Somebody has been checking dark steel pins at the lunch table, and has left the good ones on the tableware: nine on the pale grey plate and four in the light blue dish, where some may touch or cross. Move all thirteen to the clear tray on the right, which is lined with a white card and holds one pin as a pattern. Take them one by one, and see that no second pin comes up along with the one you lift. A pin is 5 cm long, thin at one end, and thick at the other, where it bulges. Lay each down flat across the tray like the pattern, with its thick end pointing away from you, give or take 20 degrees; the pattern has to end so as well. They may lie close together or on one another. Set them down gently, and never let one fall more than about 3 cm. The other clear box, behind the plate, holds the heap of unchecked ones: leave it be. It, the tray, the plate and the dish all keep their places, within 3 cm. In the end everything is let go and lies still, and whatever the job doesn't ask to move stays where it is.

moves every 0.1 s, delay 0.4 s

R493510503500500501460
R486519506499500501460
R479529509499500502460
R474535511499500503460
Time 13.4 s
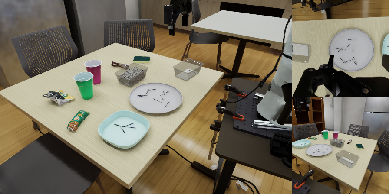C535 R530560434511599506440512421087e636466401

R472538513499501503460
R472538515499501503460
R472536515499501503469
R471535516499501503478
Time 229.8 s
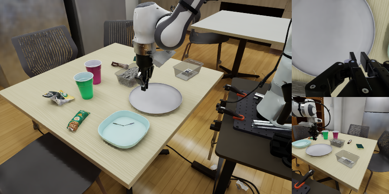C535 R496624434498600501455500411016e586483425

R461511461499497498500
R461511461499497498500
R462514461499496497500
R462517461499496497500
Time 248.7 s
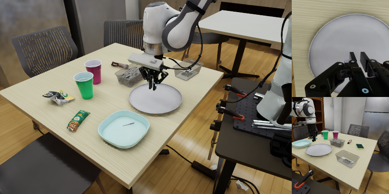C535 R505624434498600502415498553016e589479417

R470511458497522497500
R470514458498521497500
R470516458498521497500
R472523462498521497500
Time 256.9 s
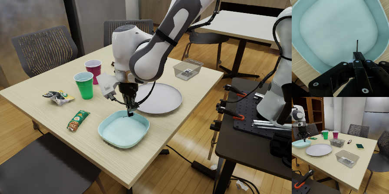C535 R484635406501600500459500591003e572493394

R534487535500478502497
R534487534500478503497
R533488534501477503497
R533488534501477503497
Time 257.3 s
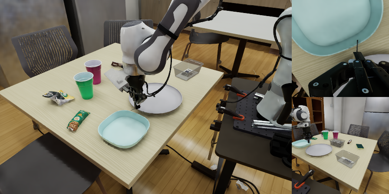C535 R492634421503600499441502581003e575490400

R533488533501477502497
R533488533501478502497
R533488533501478502497
R532489533501478503497
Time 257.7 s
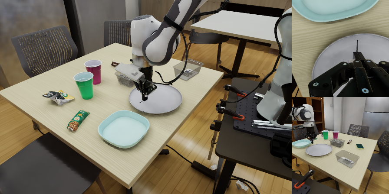C535 R500633433502600499425502566003e578486407

R532489533501477503497
R532489533501477503497
R532489533501477502497
R531489533501477502497
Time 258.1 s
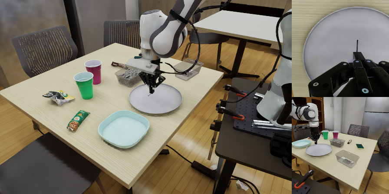C535 R507631443503600499414503552003e582483412

R530489533501477502497
R530490532501477502497
R531490532501478502497
R531490532501478502497
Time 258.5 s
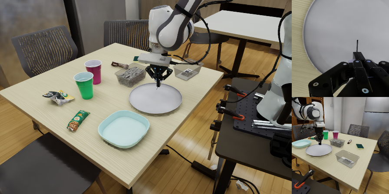C535 R516629455502600499405503532003e587481417

R531490532502477502497
R530490532502477502497
R530490532502477502497
R530490532502477501497
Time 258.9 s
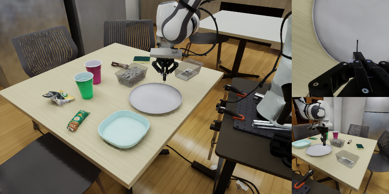C535 R525627468502600498400502509003e591479423

R530490532502477501497
R530490532501477501497
R530490532501477500497
R529490532501478500497
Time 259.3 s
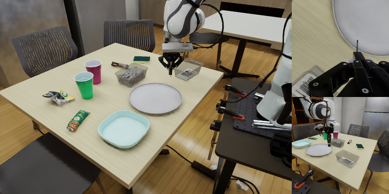C535 R533626480501600499401501488003e595478427

R528489532501478500497
R527491533501477500497
R526492535501477500497
R524502533501477499497
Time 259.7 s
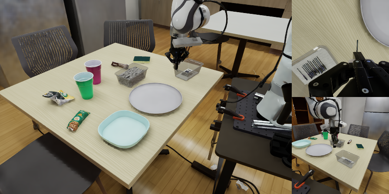C535 R540624490500600499405500470003e598477430

R522511531501478499497
R516525523501479499497
R509536516501479499497
R502531510501485499497
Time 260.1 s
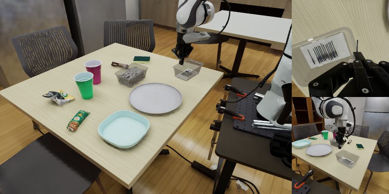C535 R548622500499600499413499450003e601477434

R497531507502489500497
R494528506502492501497
R494522505502494502497
R495521505502496502497
